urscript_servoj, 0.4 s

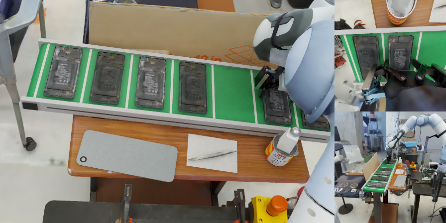R joints -26 44 0 -97 -1 142 -16, 609 -285 45, 0 0 -100, 15 99 0, 88. Camera 1 200 893, 54 -18 -82, -9 -98 15
servoj([-0.4454, 0.7663, 0.0071, -1.6940, -0.0185, 2.4706, -0.2876])
rq_move(0)

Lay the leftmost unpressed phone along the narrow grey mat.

servoj([-0.4454, 0.7669, 0.0057, -1.6978, -0.0212, 2.4750, -0.2890])
rq_move(8)
